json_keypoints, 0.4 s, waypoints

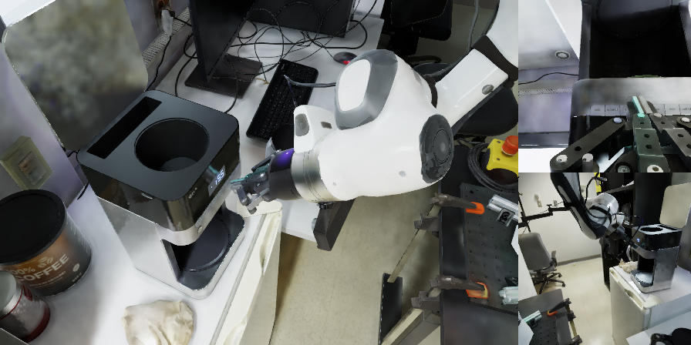R 611 155 272, 73 -15 -67, 20 98 0, 0. Camera 463 524 787, 18 -61 -77, -96 -29 0
{"arm": {"points": [523.6, 172.5, 352.6, 609.1, 145.2, 272.2, 613.0, 164.9, 272.2]}}

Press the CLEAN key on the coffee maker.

{"arm": {"points": [539.1, 173.4, 346.9, 624.5, 146.6, 266.3, 628.3, 166.3, 266.3]}}
